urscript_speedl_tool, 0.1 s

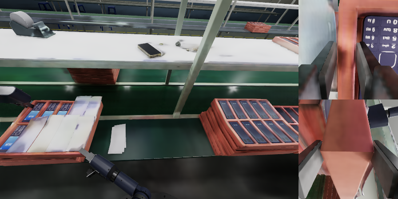R -263 553 158, -88 1 48, -1 -100 0, 45. L -655 527 395, -2 97 25, 100 1 3, 18. Camera 754, 4 74 67, 100 -5 0

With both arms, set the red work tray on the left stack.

speedl(in_tool([0.029, 0.000, 0.050, 0.00, 0.00, 0.00]), a=5) # right
rq_move(158) # right
speedl(in_tool([-0.008, -0.057, -0.008, 0.00, 0.00, 0.00]), a=5) # left
rq_move(239) # left
